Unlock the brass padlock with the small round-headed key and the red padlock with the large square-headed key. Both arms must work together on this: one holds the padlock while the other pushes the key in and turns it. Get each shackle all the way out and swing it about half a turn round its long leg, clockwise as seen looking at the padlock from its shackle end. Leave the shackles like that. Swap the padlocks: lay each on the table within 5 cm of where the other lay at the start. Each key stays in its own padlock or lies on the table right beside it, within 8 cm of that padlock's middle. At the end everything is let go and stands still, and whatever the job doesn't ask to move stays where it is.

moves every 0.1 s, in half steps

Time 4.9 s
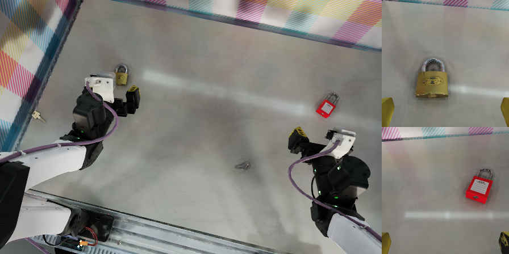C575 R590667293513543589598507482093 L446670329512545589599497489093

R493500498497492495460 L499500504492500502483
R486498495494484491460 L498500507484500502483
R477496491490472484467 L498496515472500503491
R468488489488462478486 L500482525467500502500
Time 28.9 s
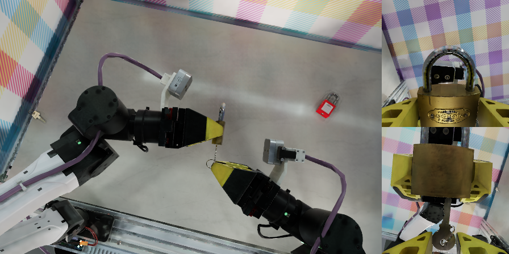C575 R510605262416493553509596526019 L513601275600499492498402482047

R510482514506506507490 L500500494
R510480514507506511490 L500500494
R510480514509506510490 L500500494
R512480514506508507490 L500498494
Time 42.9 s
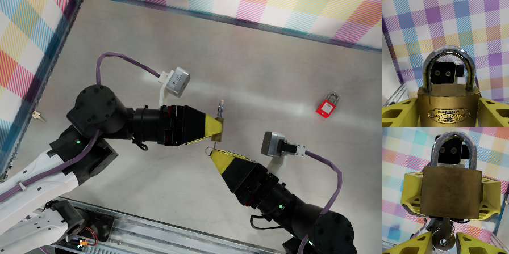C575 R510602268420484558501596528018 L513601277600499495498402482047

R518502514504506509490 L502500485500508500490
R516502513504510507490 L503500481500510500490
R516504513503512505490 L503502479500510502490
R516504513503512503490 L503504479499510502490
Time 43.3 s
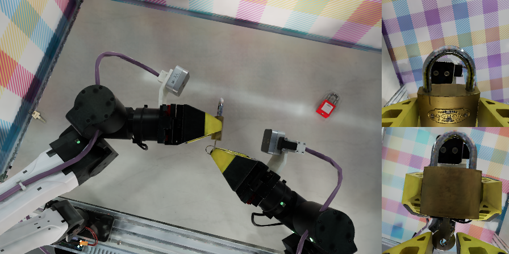C575 R510602268420482557499596529018 L513600277600498496497402481047

R516506513503512503490 L503504479499510502490
R516506513503512503490 L503506479499510502490
R516506513501512504490 L503506479499510502490
R520508514504508509490 L503504479499510502490
R522510513505506513490 L503506479499510502490
R524512515506502517490 L503506479499510502490
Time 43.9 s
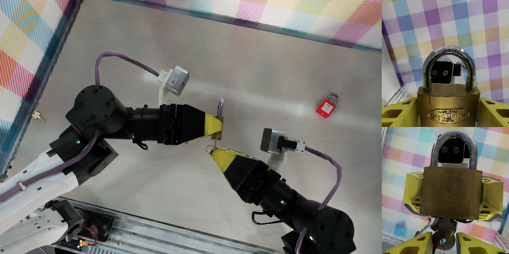C575 R510602268419479555496595530018 L513600277600498496497402481047

R526512514506502517490 L503504479499512502490
R524510515504512507490 L503504479499512502490
R522508513500524500490 L503504479499512502490
R519506512498530492490 L501502479499510502490
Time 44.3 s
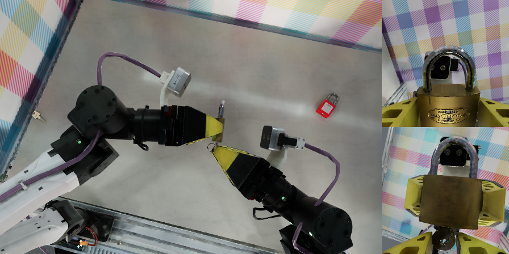C575 R511602269419475553492595532018 L513601277600498494497402482047

R517506512497536486490 L501502485499508502490
R519504520496540484490 L500502490
R519502526496544483490 L500502494
R522502530498532490490
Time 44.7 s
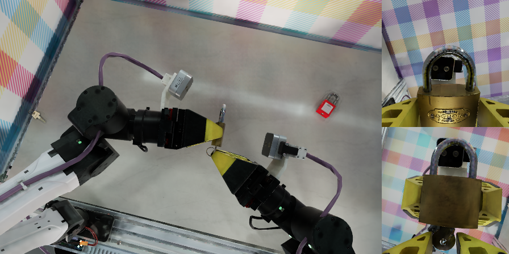C575 R510602267422482560501595530018 L513601275599498490496402482047

R526504531501522498490
R528504528503512505490
R528506528504506509490
R527506526502508510490
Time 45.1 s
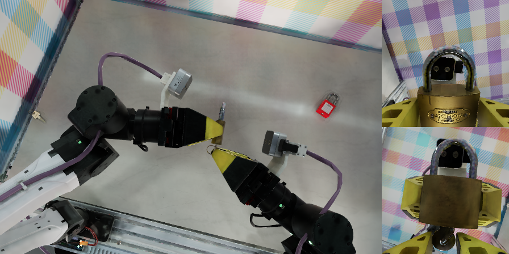C575 R510602268422482559501595531018 L513601276600498492497402482047

R526504522502512508490 L500502494
R525506518501516506490 L500502490
R525506518501516506490 L500502490
R525506518501516506490 L500502490
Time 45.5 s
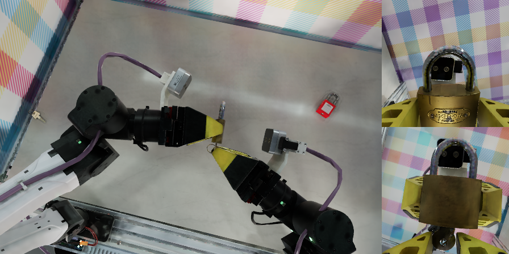C575 R510602268421481558499595531018 L513601276600498493497402482047

R525506518501516506490 L500502490
R525506518503516503490 L500502490
R525506518503516503490 L500502490
R525506517502516510490 L500502490499506496490
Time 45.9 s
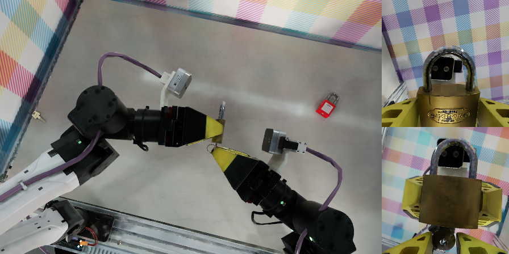C575 R510602268421481558499595531018 L513601276600498493497402482047

R525506517504514517490 L500500490497508488490
R524506515506514523490 L500500490496510483490
R524510515504512526490 L500504490495510479490
R524508513502512526490 L500502490494510477490
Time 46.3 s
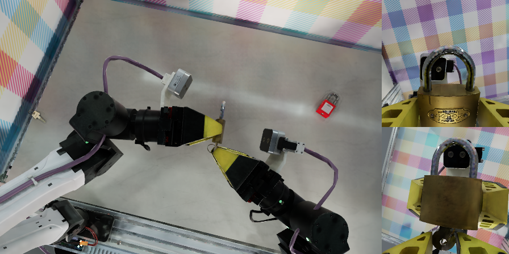C575 R510602269422472556490594533018 L514601276599491492490402483047

R523506511503512528490 L500498490494510475490
R523504509503510528490 L497496488496510474490
R520502507503510530490 L497496488496510474490
R520502505503510528490 L495496487496510474490
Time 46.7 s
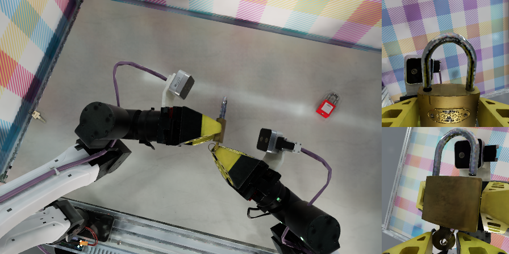C575 R511603269424464554481592534018 L514601276598481490479403485047

R520502505501510529490 L495496487496510476490
R522504505499512523490 L495498487498508482490
R522504505498512515490 L495498487497506488490
R520506505493516498490 L495500487500500506490
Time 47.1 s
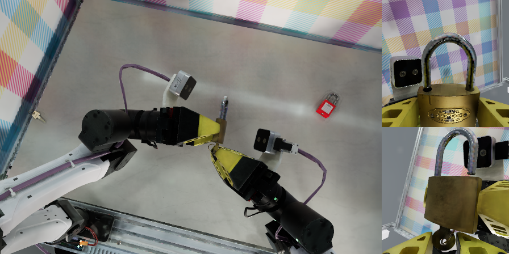C575 R511602268427456552472589536019 L514600276595472487470406487047

R518512508489518482490 L498506490501496522490
R519514510488522468490 L498508492505494536490
R520514514490524461490 L497506497509492543490
R517514520491524463490 L496506501508492539490
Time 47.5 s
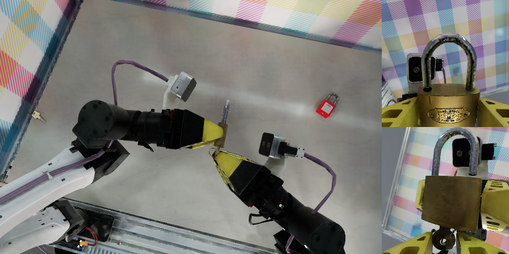C575 R511601266424467555484593534019 L514599274598486487484403484047

R516520523492522467490 L495512505505490536490
R516526525492520475490 L496518507502492526490
R518526524494518483490 L496518507500492516490
R517518520495516489490 L493510504500494510490
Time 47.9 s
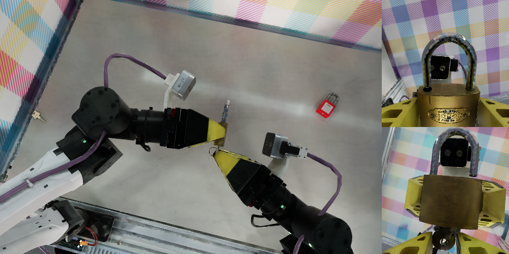C575 R511603267422477558495595531019 L514601275599497490496402483047

R517510518499516494490 L492500502501496504490
R516502517501514496490 L491492498
R516498515503514497490 L491488498
R516498515503514497490 L491488498
R516496515503514497490 L493488498
R516498515501514498540 L493488498
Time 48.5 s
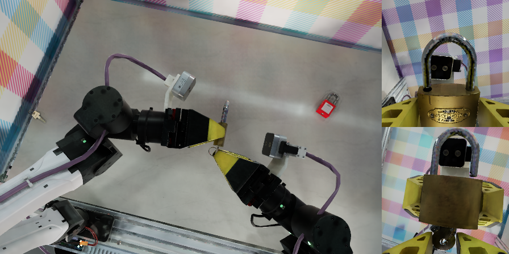C575 R511604267422478559497595530019 L514603275599499490497401484047

R516498515501514498540 L491488498
R516498515503514497529 L492486502
R518502514501514498500 L490484502
R518502514502514500500 L490484502
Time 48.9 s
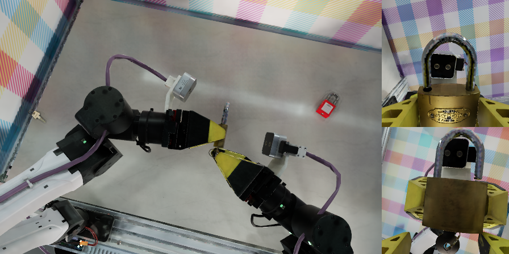C575 R511604267422479559497595531057 L515603275599500489498401483047

R518500514502514500500 L492482502
R525508494502518500500 L490488500502500500490
R533516473500522500500 L488494501502502500490
R537532466498516499500 L484510502503510503490
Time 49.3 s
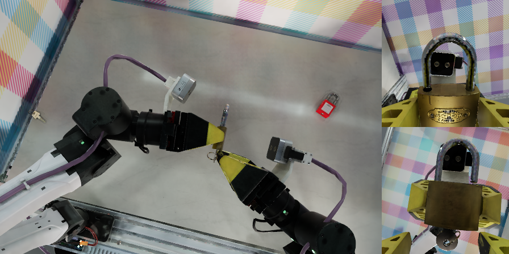C575 R513603266424479561498595531057 L514602273599500488497402483047

R532552469495506495500 L482530511504512507490
R504578501490482492500 L478554526505514511490
R489592530487468491500 L476574537503516514490
R476574529492458494500 L481582542502514516490
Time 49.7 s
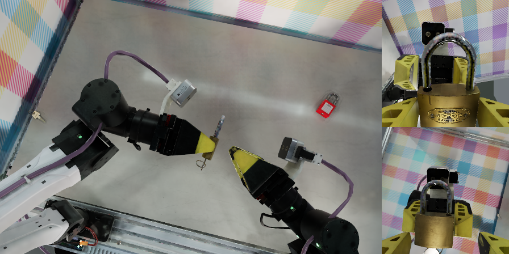C575 R520609269429481568503596529057 L510605270596502472496402480047

R471566517497444497500 L482590537500518518490
R474532504507434502500 L480588534502520518490
R477498489516440506500 L483566533503514514490
R482480484517434504500 L485558531503508512490
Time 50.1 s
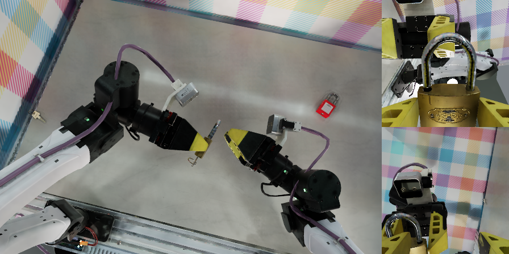C575 R520625282418491556501598518057 L508616271590509458500402478047

R486474479516430500500 L486554526501506512490
R498476490511428495500 L490546527499500511490
R499488486506426490500 L493540529495496512490
R475494473501434489500 L492536525492492510490
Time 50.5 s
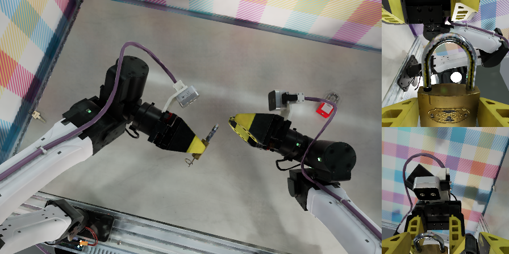C575 R522620288408487538496597523057 L507618271588511454499403475047

R456502465500444490500 L495530528492492510490
R455510460498458490500 L497528530494492508490
R454516466494468493500 L497528530494490508490
R458520471492476494500 L498522527494492508490
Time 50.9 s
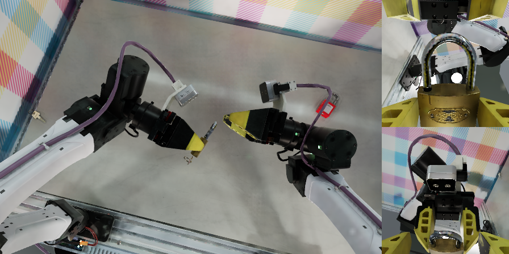C575 R518617287403489522495596526057 L506621273589512455501403477047

R459524477490480494500 L500514516495494505490
R468526479490482494500 L500508508499496504490
R471524482491486496500 L501504506
R471522484493486496500 L501502506
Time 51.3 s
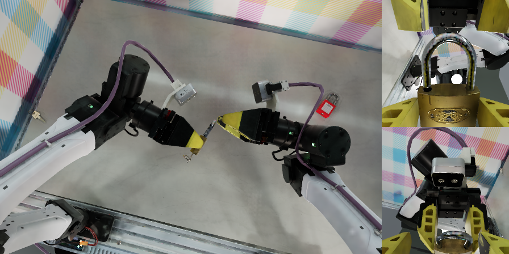C575 R515617287402490519495597525057 L506622274589513456504402479047

R468520485493488496500 L501500504
R466520488493488498500
R470522489493490498500
R477520489493492498500
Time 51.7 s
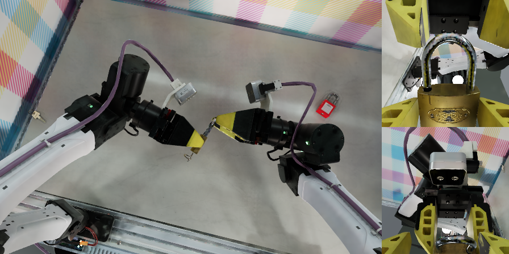C575 R512617286402490517494597524057 L506622274589514457504403478047

R483520490493492498500
R485518489493492498500
R485518489493492498500
R485518489493492498500
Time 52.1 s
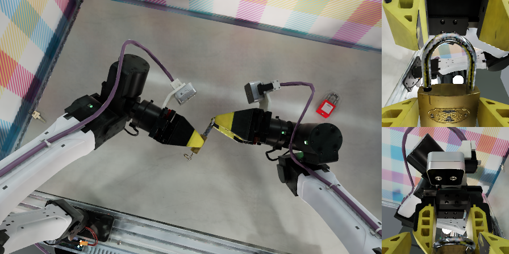C575 R511618286402490517495597524057 L506622274589514457504403478047

R487516491495492497500
R492514492496494499500
R496508493
R498504492
